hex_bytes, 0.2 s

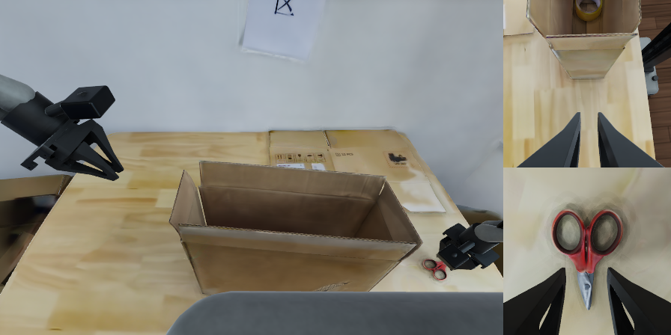R 531 644 276, -11 99 -6, -45 0 89, 36. L -214 289 265, 57 82 -5, -9 0 -100, 14. Base. Camera 671, 1 72 69, 100 -1 0

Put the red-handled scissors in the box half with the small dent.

8058028018018077FD9B4800800800800800800D65800800800
